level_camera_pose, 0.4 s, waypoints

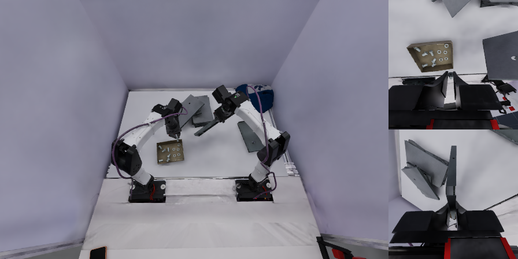R 133 737 496, 4 92 39, 57 30 -77, 13. L -101 806 422, 13 97 19, 98 -15 14, 15. Camera 969, 0 87 50, 100 0 0
R533684374504592539557530423013 L475701356513597519598485514015

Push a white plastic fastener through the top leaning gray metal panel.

R533684374504592539557530423000 L493688368523591535587464535000
